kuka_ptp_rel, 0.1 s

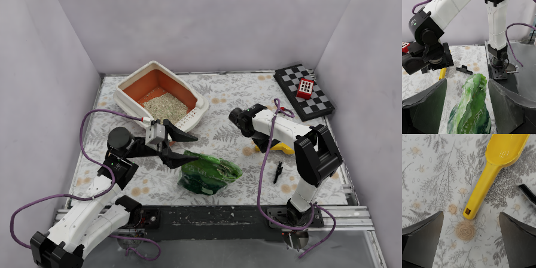R joints 34 100 71 -68 43 105, 295 -217 100, 32 -63 -71, -91 -40 -5, 76. L joints -29 43 37 17 59 -7, 134 61 337, 3 -100 9, -100 -3 -5, 57. Camera -188 26 957, 51 2 -86, 0 -100 -2

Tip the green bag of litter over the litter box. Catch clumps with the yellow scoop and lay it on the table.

R: PTP_REL {A1 -0.16, A2 0.57, A3 0.20, A4 -0.22, A5 -0.28, A6 0.51}
R: GRIP(74.8)
L: PTP_REL {A1 -0.05, A2 0.25, A3 -0.17, A4 0.84, A5 0.59, A6 0.25}
L: GRIP(57.4)
